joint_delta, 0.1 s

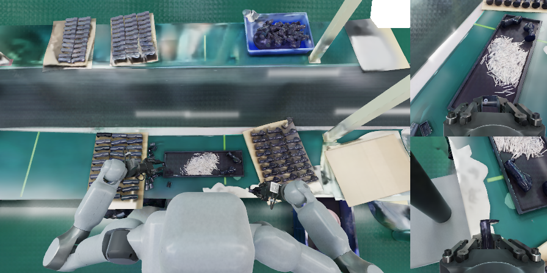R joints 42 -28 -107 130 9 -20 -54, 194 -277 70, 9 41 -91, 97 -23 0, 17. L joints 83 -33 -35 -120 -12 31 55, 329 195 114, 27 -61 -74, -91 -40 0, 27. Camera 74 -41 1285, 33 1 -94, 0 -100 -1

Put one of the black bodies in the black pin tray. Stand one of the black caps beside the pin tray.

R546549439522514450537483 L441480555505496549464473
